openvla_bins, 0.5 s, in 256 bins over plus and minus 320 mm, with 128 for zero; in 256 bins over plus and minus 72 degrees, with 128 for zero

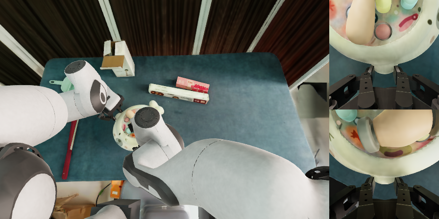R -67 168 766, -6 45 89, 86 -42 27, 33. L -226 23 832, 16 48 86, -56 76 -32, 33. Camera 871, -2 -40 -92

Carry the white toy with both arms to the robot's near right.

177 119 130 127 117 104 0 163 137 123 128 117 104 0
